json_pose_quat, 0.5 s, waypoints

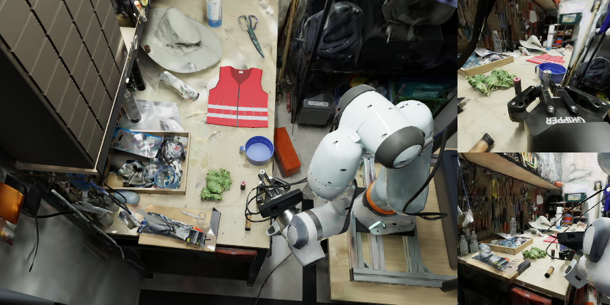R 405 -46 49, 48 -86 -18, -87 -50 4, 17. Camera 475 493 1265, 4 -46 -89, -100 -9 0
{"arm": {"position": [0.405, -0.046, 0.049], "rotation": [0.334, 0.673, -0.374, 0.545], "gripper": 0.017}}

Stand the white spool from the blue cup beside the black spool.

{"arm": {"position": [0.418, -0.038, 0.033], "rotation": [0.320, 0.665, -0.377, 0.560], "gripper": 0.000}}
